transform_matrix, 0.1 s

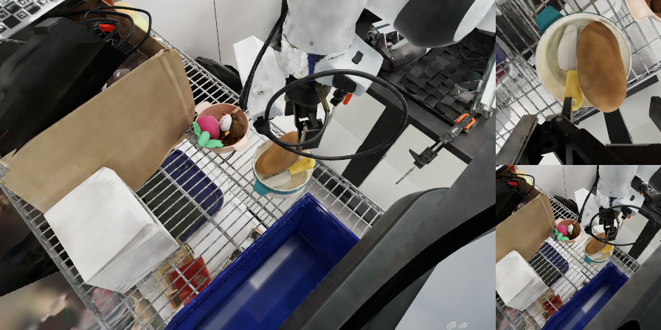R 619 -53 132, 1 2 -100, -48 -87 -2, 76. Camera 893 129 611, -30 -34 -89, -76 65 0
matrix: 0.874 -0.485 0.013 0.619 -0.485 -0.874 0.019 -0.053 0.002 -0.023 -1.000 0.132; gripper: 0.076

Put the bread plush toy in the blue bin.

matrix: 0.875 -0.484 0.028 0.627 -0.485 -0.874 0.027 -0.056 0.012 -0.037 -0.999 0.132
